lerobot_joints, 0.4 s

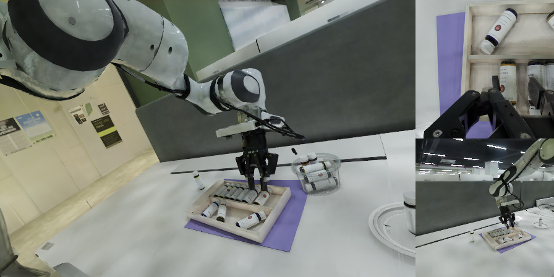R joints -6 63 -1 -63 0 97 4, 614 -75 55, -51 3 -86, 19 98 -8, 35. Camera 160 -340 374, 75 61 -24, 51 -78 -38
{"j1.pos": -5.7, "j2.pos": 63.5, "j3.pos": -0.9, "j4.pos": -62.9, "j5.pos": 0.0, "j6.pos": 96.8, "j7.pos": 4.2, "grip.pos": 42}

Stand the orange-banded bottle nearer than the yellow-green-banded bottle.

{"j1.pos": -6.3, "j2.pos": 67.4, "j3.pos": -0.7, "j4.pos": -59.3, "j5.pos": 0.1, "j6.pos": 97.6, "j7.pos": 3.6, "grip.pos": 42}
